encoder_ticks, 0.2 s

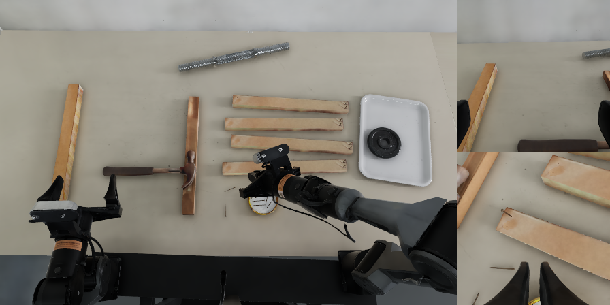R joints 47 88 -25 -13 -9 40, 222 -66 69, 41 47 -78, 41 -86 -30, 9. L joints 1 0 0 -1 18 2, 181 305 190, 96 3 -27, 2 -100 -5, 106. Camera 1 4 851, 34 -1 -94, -2 -100 0
2581,3055,1764,1904,1941,2504,9,2059,2043,2052,2032,2257,2076,106

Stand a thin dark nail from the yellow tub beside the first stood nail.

2602,3037,1746,2007,2023,2563,8,2059,2043,2052,2032,2257,2076,106
